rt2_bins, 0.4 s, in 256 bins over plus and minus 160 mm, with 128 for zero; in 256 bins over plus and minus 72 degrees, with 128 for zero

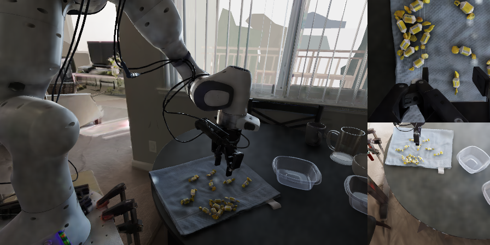R 506 -83 121, -7 2 -100, 13 99 1, 63. Camera 55 -508 557, 51 76 -40, 83 -55 0

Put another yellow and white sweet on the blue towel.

0 135 124 137 129 130 128 0
